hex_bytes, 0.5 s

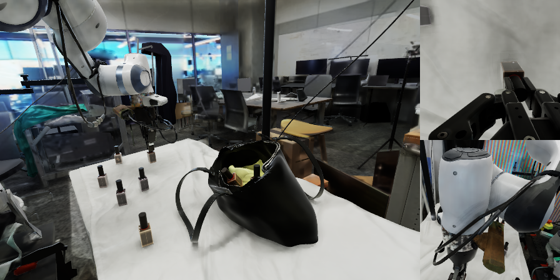R -253 291 798, 1 100 1, -54 -1 84, 17. Camera 389, -1 32 95, 100 5 0

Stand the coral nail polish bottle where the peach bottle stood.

7FF7FE8A3800800800FFF
